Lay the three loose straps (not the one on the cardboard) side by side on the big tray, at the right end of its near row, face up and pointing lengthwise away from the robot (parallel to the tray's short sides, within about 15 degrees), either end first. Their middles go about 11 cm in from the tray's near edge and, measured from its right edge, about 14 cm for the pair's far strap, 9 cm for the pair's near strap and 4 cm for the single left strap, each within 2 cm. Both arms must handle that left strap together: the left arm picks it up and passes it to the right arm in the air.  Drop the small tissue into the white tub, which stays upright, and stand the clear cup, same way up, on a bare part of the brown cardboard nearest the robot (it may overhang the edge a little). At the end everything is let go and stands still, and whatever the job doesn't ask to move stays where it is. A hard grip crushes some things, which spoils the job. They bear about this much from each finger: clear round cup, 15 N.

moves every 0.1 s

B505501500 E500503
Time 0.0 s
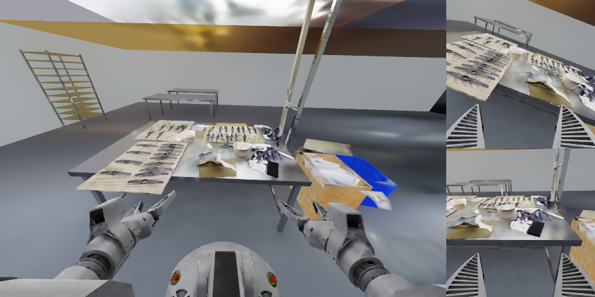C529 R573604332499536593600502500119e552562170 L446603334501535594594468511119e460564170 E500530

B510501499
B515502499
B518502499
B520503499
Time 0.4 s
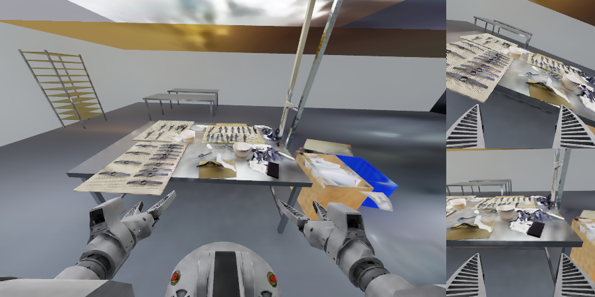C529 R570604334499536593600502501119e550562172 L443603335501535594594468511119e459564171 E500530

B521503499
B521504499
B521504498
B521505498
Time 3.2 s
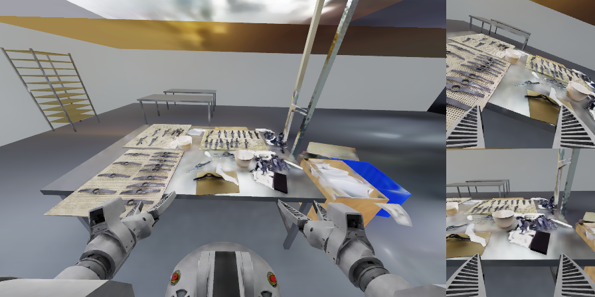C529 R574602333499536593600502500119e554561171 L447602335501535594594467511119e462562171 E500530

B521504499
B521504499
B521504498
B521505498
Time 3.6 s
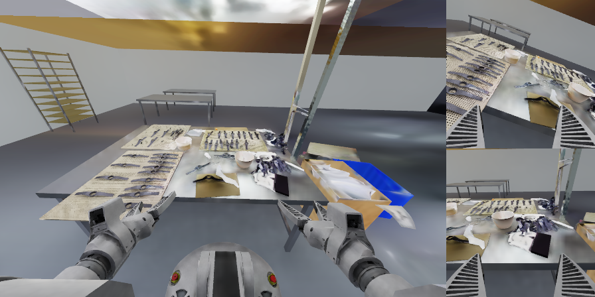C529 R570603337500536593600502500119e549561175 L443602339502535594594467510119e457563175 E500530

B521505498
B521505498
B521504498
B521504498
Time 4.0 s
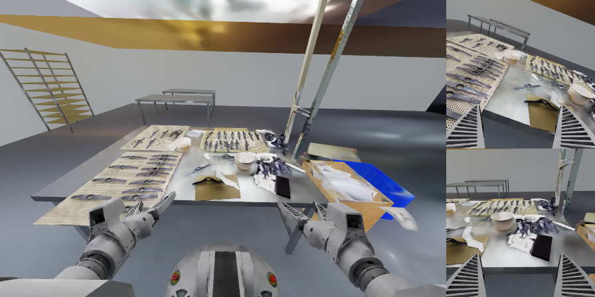C529 R570602337501536593600502499119e547561175 L442602340503535594594467509119e455562176 E500530

B521504498
B521504499
B521505499
B521505498
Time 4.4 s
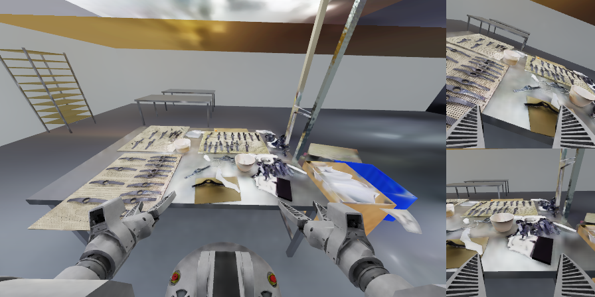C529 R569603332500536593600502500119e547562170 L441602334502535594594467510119e456563171 E500530

B521505498
B521505498
B521504498
B521504498
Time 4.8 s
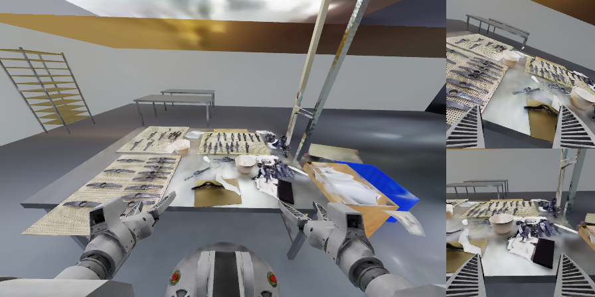C529 R575604340498536593600502502119e557563178 L448603340500535594594467512119e465564176 E500530

B521504499
B521504499
B521505498
B521505498
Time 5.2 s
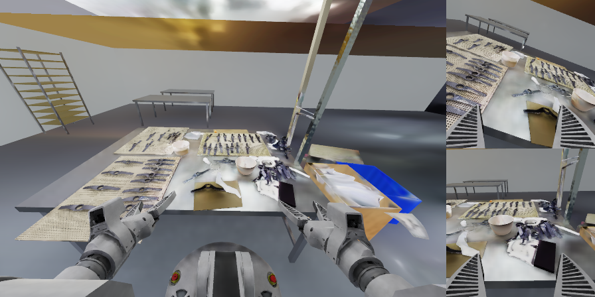C529 R570604339499536593600502500119e550562176 L443603340501535594594467511119e458563176 E500530

B521505498
B521504498
B521504498
B521504499
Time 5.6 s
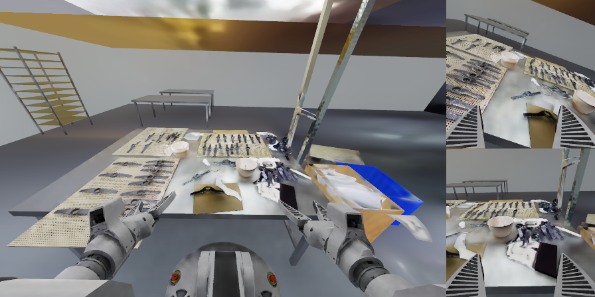C529 R569604336499536593600502500119e548563173 L442604337501535594594467511119e457564174 E500530

B521504499
B521505498
B521505498
B521505498
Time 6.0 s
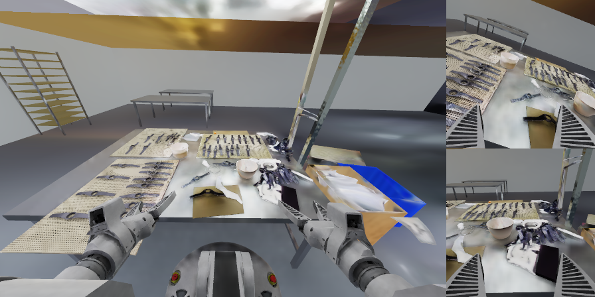C530 R571604335500536593600502499119e549563173 L443604338502535594594467510119e457564174 E500530

B521505498
B521504498
B521504498
B521504498
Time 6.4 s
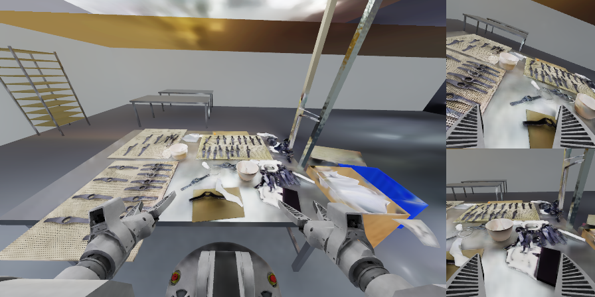C529 R569600334499536593600502500119e548559172 L442600336501535594594467511119e457560172 E500530

B521504499
B521505499
B521505498
B521505498
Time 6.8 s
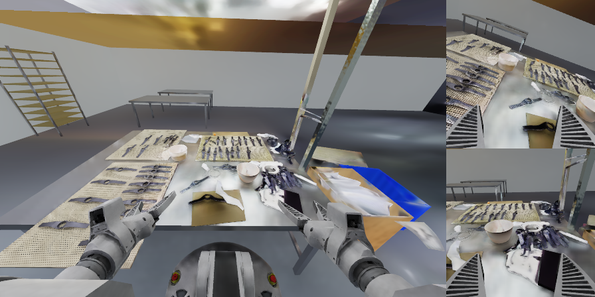C529 R575603340500536593600502499119e552561178 L447602342502535594594467510119e461563179 E500530

B521504498
B521504498
B521504498
B521504498
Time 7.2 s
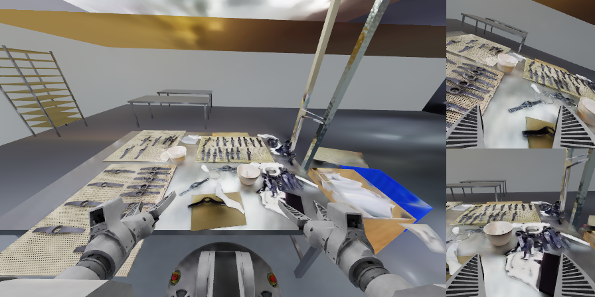C529 R570605337499536593600502500119e549563175 L443604339501535594594467511119e458565175 E500530

B521505498
B521505499
B521505499
B521505498
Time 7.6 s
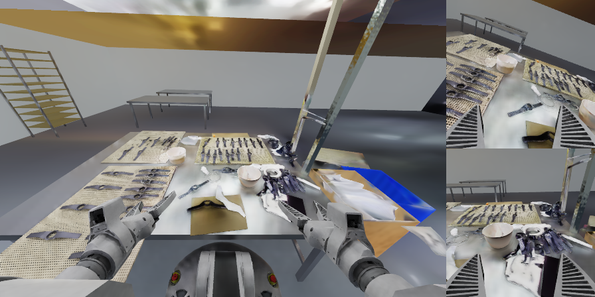C529 R570602338500536593600502499119e547560176 L442601341502535594594467510119e455561178 E500530

B521504498
B521504498
B521504498
B521504498
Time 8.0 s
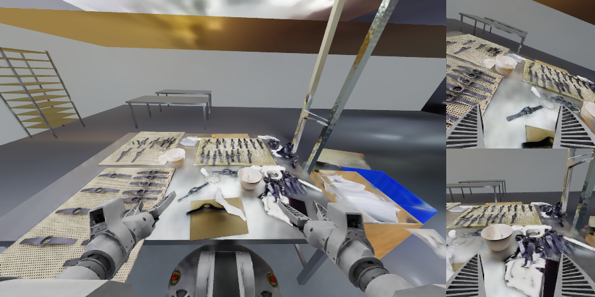C530 R569604336500536593600502500119e547563174 L442604339502535594594467510119e456564175 E500530

B521505498
B521505498
B521505499
B521505499
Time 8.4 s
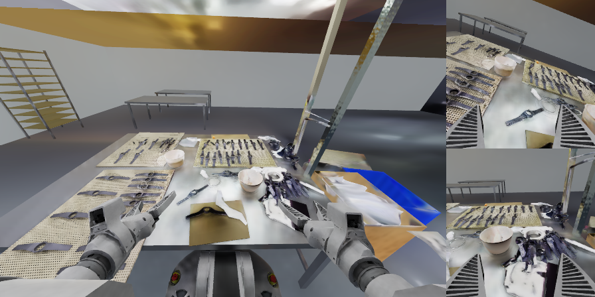C529 R568601334499536593600502500119e547559172 L441600336501535594594467511119e456560172 E500530

B521504498
B521504498
B521504498
B521504498
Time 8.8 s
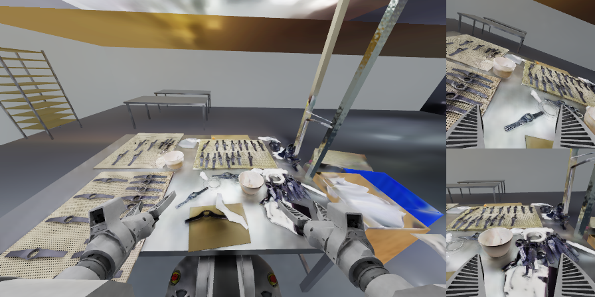C529 R567602336499536593600502500119e547560173 L440601337501535594594467511119e455561173 E500530

B521505498
B516504499
B511503500
B507503500
